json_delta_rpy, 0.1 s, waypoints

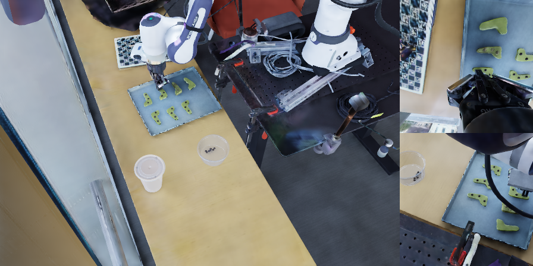R 591 -203 26, -1 0 -100, -19 98 0, 5. Camera 849 869 1241, -22 -54 -82, -93 38 0

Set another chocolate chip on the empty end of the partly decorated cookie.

{"arm": {"position": {"x": 0.3, "y": 0.6, "z": 0.9}, "rotation": {"roll": -0.2, "pitch": 0.0, "yaw": 0.0}, "grip": 0.21}}
